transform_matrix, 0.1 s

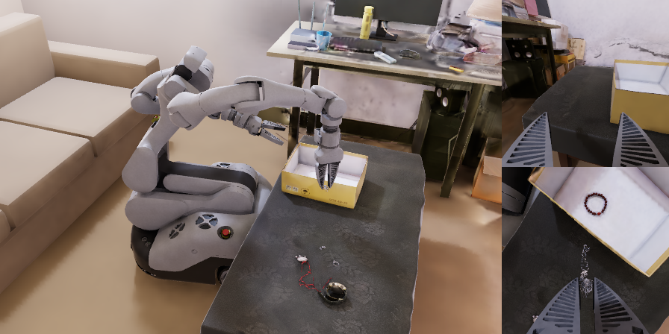R 528 -169 154, 2 -4 -100, 91 40 1, 24. L 331 264 100, 93 1 -38, 1 -100 0, 119. Base. Camera 438 -1635 1221, -11 82 -56, 99 13 0
right matrix: -0.403 0.915 0.022 0.528 0.914 0.404 -0.037 -0.169 -0.042 0.005 -0.999 0.154; gripper: 0.024
left matrix: 0.376 0.008 0.926 0.331 0.002 -1.000 0.008 0.264 0.926 -0.001 -0.376 0.100; gripper: 0.119
base: 0.000 0.000 0.000

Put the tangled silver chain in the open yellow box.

right matrix: -0.363 0.932 0.007 0.525 0.932 0.363 -0.002 -0.112 -0.004 0.006 -1.000 0.167; gripper: 0.000
left matrix: 0.377 0.008 0.926 0.331 0.003 -1.000 0.008 0.264 0.926 0.000 -0.377 0.100
